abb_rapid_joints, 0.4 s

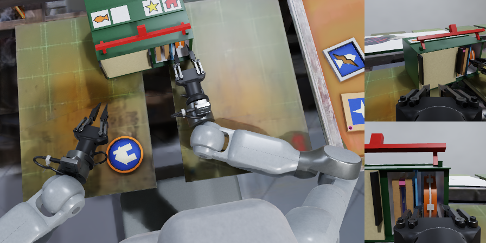R joints -32 52 -38 106 46 3 58, 601 -82 71, 99 8 -11, 8 -100 0, 37. L joints 58 -9 5 -137 -69 7 -32, 444 170 129, 86 -35 -37, -38 -93 0, 19. Camera 112 5 1153, 24 -4 -97, -18 -98 0
T_ROB_R: MoveAbsJ [-32.1,51.5,-38.2,106.3,45.8,3.2,57.8], vmax, fine, tool0;
T_ROB_R: g_MoveTo 36.7;
T_ROB_L: MoveAbsJ [58.0,-8.6,4.6,-137.4,-69.1,7.3,-32.2], vmax, fine, tool0;
T_ROB_L: g_MoveTo 19.4;

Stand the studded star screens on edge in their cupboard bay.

T_ROB_R: MoveAbsJ [-31.2,52.2,-37.8,105.1,46.6,3.0,56.9], vmax, fine, tool0;
T_ROB_R: g_MoveTo 36.3;
T_ROB_L: g_MoveTo 18.8;
